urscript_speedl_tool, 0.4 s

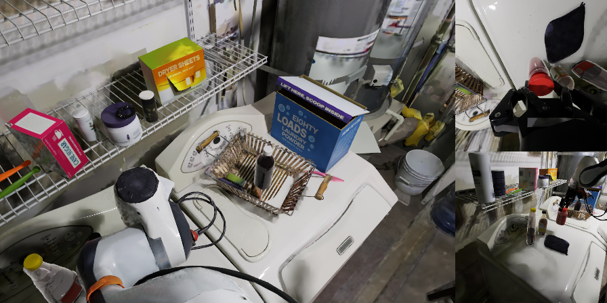R -200 716 341, -15 97 20, -88 -3 -48, 65. Camera 908, 0 75 66, 100 0 0

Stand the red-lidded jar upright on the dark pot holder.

speedl(in_tool([0.057, 0.101, 0.008, 0.01, 0.00, -0.01]), a=5)
rq_move(182)
